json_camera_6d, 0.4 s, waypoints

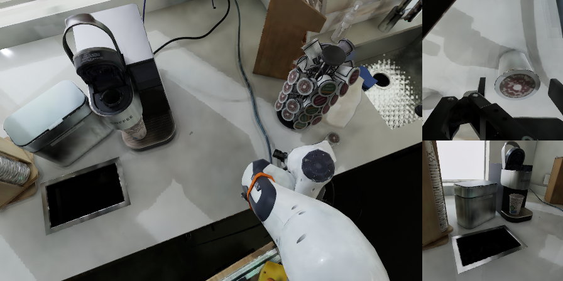R 278 70 845, 15 5 99, -91 -38 16, 74. Camera 860, 0 -36 -93
{"arm": {"position": [0.278, 0.070, 0.845], "rotation": [-0.387, 0.922, 0.014, -0.910, -0.384, 0.155], "gripper": 0.074}}

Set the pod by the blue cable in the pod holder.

{"arm": {"position": [0.277, 0.071, 0.845], "rotation": [-0.388, 0.921, 0.011, -0.910, -0.385, 0.155], "gripper": 0.070}}
